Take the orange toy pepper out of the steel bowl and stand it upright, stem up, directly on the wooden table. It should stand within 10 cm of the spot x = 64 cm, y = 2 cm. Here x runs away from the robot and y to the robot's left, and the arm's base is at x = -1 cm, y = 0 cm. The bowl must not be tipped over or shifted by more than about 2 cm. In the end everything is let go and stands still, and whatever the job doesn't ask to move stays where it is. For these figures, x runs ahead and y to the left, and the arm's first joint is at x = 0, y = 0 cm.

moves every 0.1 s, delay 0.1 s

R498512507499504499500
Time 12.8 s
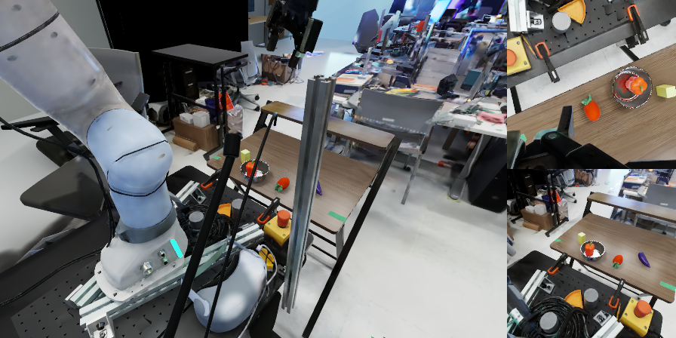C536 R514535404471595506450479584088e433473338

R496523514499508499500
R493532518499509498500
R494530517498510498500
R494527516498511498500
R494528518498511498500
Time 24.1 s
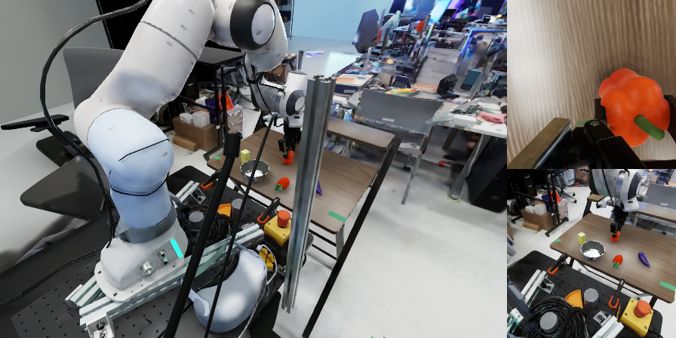C536 R537649474499600500569501572045e484510399

hold
hold
hold
R501500501500500499522
R501500501500500499522
R500500500500500500522
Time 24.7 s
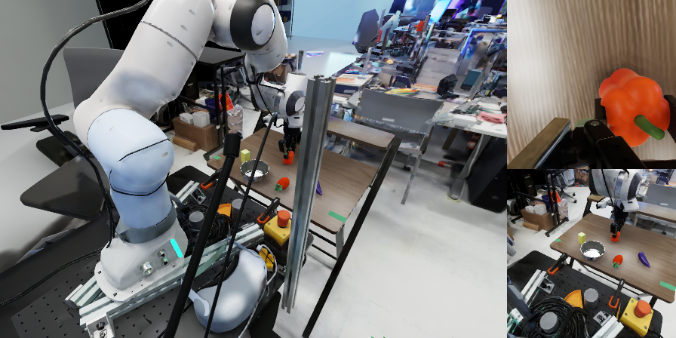C536 R538649474500600500569500572048e484510399

R500499500500500500516
R500491500500500500507
R499484500
R498471499
R498464499
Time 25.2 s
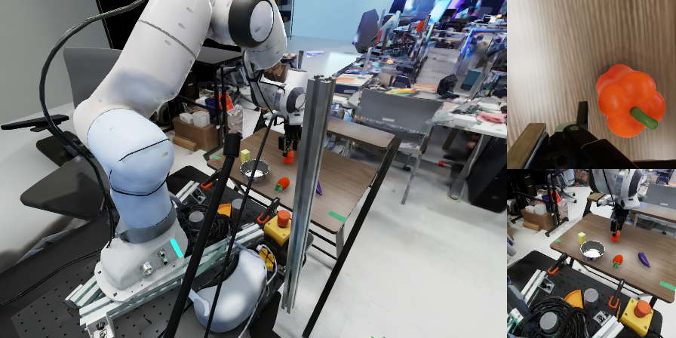C536 R538644474500600500569500572067e482507398

R498460499500500501515
R498461499500500501515
R497469499500500501518
R497475498500500501509
R498488499500500500505
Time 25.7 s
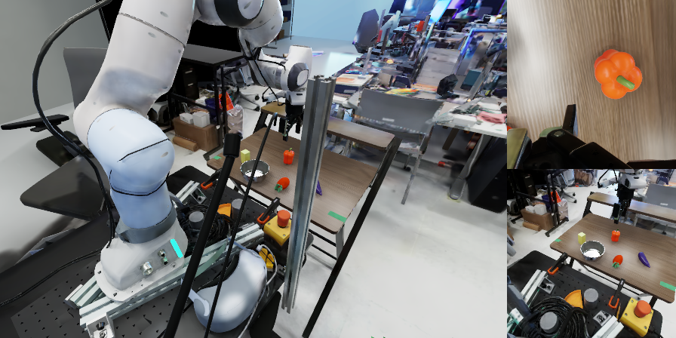C536 R538626474500600500569500572085e478499393

R499497499
R498502499
hold
hold
hold
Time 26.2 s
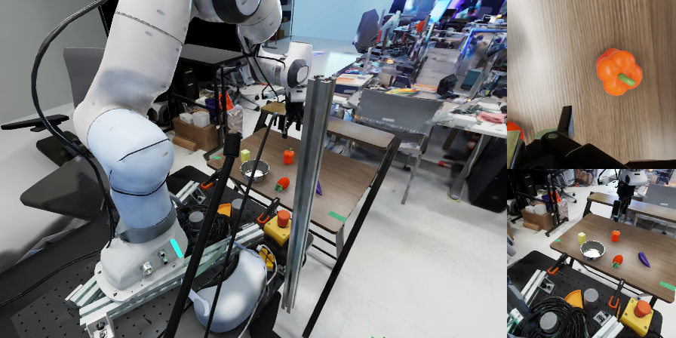C536 R538625474500600500569500572088e477498393

hold
hold
hold
hold
hold
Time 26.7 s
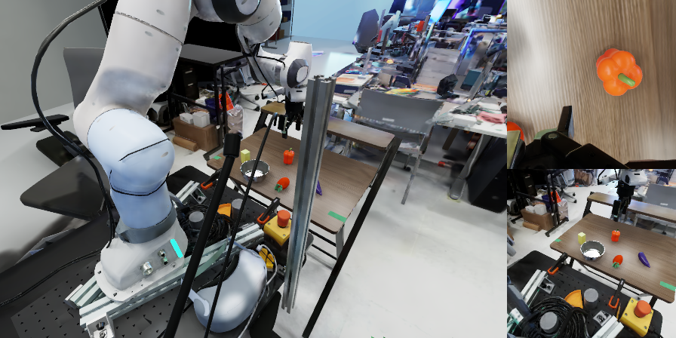C536 R538625474500600500569500572088e477498392

hold
hold
hold
hold
hold
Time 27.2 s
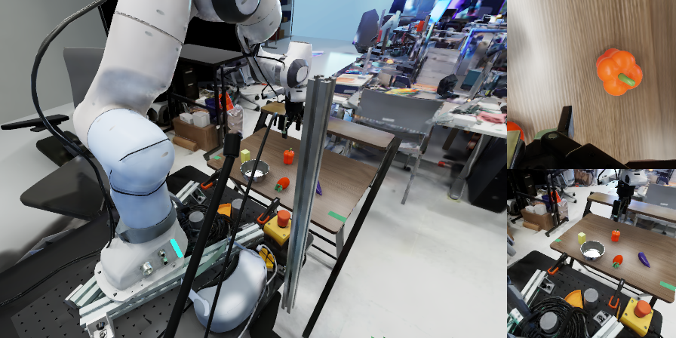C536 R538625474500600500569500572088e477498392

done
